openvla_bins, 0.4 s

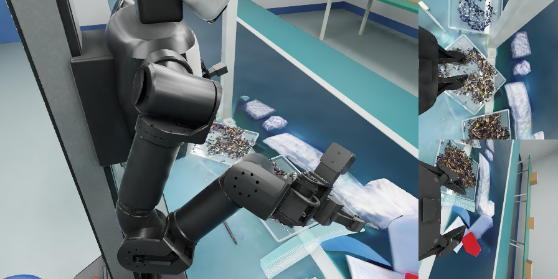R 323 162 748, 66 20 72, 57 50 -66, 92. L 13 -84 1267, 35 69 63, 33 54 -77, 24. Camera 812, 0 -79 -61

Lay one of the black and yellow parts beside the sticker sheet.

128 128 128 128 128 128 255 125 139 134 125 116 136 39
